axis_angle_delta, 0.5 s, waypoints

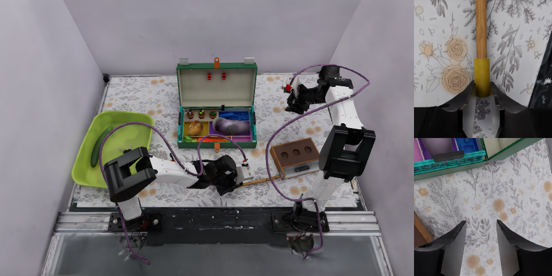R 416 -284 190, 40 65 -64, 92 -27 30, 38. L 134 -60 22, 14 -63 -76, -97 -23 1, 18. Camera -209 11 972, 51 3 -86, 1 -100 -3

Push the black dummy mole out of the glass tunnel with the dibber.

right position: 0.0 0.1 0.0; rotation: 0.79 -0.28 0.54 0.4; gripper: 3.8
left position: 1.1 -3.6 0.1; rotation: 0.97 0.22 0.14 2.6; gripper: 0.0
